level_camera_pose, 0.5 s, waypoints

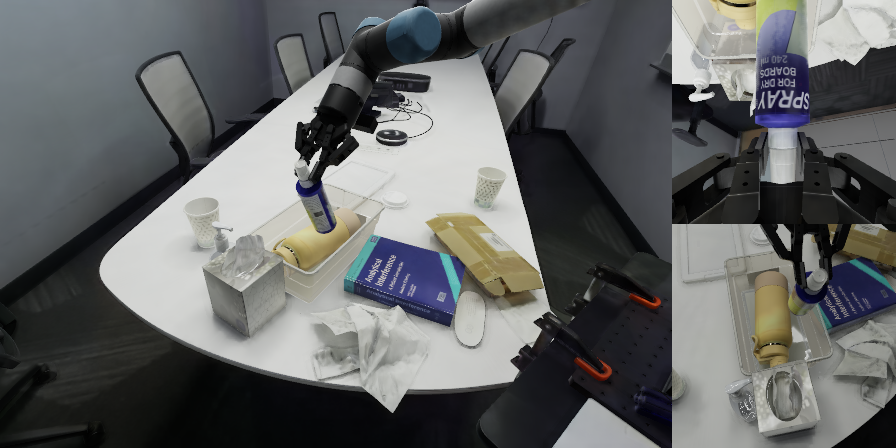R -43 300 598, -42 69 -59, 81 0 -58, 25. Camera 602, 1 57 82, 100 -2 0
R489575399458569441581500442025

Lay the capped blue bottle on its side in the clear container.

R487613397481590461584494446000
